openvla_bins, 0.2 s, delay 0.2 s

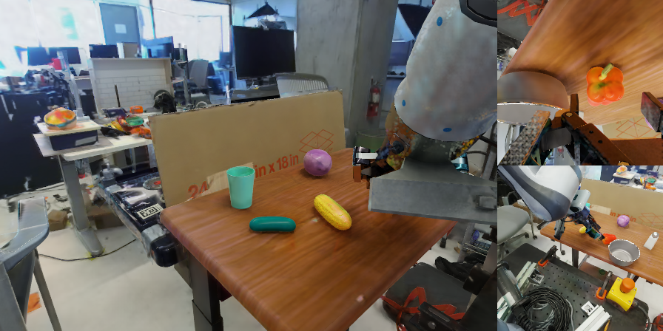R 235 31 469, 21 43 88, -96 -6 26, 65. Camera 253, -1 -94 -35

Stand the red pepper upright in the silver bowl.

130 132 136 128 128 128 173
